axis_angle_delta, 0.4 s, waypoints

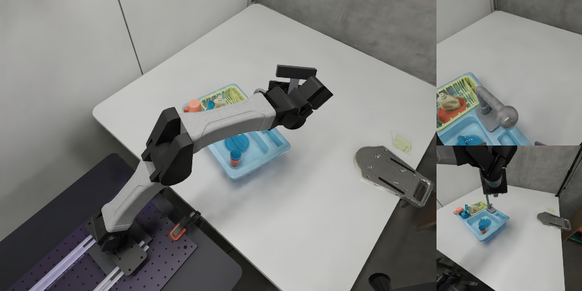R 573 -126 305, 72 48 -50, 55 -83 0, 58. Camera 65 -321 897, 40 36 -84, 66 -75 0

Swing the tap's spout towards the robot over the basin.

position: 3.4 2.4 -2.5; rotation: -0.72 0.37 -0.58 0.3; gripper: 5.8
